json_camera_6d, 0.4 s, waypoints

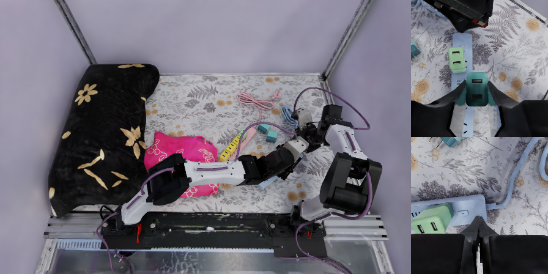R 380 42 992, -24 11 96, 86 -43 27, 0. L 303 98 901, 75 -18 64, 58 64 -50, 26. Camera 952, -2 -51 -86
{"right": {"position": [0.380, 0.042, 0.992], "rotation": [-0.445, -0.896, -0.004, 0.863, -0.430, 0.265], "gripper": 0.000}, "left": {"position": [0.303, 0.098, 0.901], "rotation": [0.320, -0.744, -0.586, 0.584, 0.642, -0.497], "gripper": 0.026}}

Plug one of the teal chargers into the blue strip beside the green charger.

{"right": {"position": [0.381, 0.044, 0.996], "rotation": [-0.443, -0.896, 0.005, 0.869, -0.429, 0.245], "gripper": 0.000}, "left": {"position": [0.290, 0.093, 0.932], "rotation": [0.371, -0.703, -0.606, 0.605, 0.678, -0.417], "gripper": 0.000}}
